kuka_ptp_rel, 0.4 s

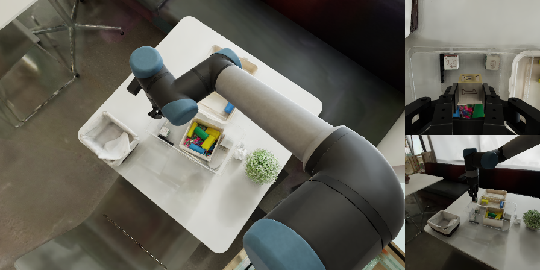R joints -183 -72 99 -115 -90 -22, 575 104 173, -4 0 -100, 33 -94 -1, 28. Camera 274 197 945, 19 -16 -97, -64 -77 0

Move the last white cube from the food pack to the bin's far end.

PTP_REL {A1 -0.41, A2 1.77, A3 1.04, A4 -1.92, A5 0.60, A6 -0.55}
GRIP(0.0)
